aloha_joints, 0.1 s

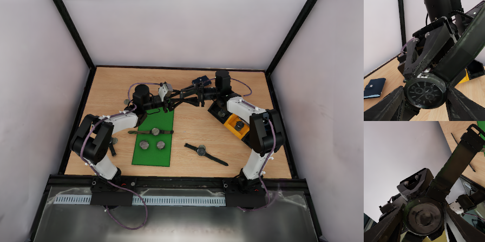R joints 19 103 67 13 -70 99, 354 -10 241, -2 99 -13, -49 -12 -86, 45. L joints -25 93 47 41 44 1, 348 8 240, 34 -94 -7, -94 -35 3, 44. Camera -203 19 972, 50 -2 -87, 1 -100 3
[-0.432, 1.628, 0.827, 0.717, 0.773, 0.021, 0.47, 0.338, 1.797, 1.172, 0.229, -1.228, 1.721, 0.48]

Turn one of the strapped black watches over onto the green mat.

[-0.435, 1.626, 0.823, 0.724, 0.767, 0.023, 0.35, 0.338, 1.797, 1.171, 0.232, -1.226, 1.721, 0.37]
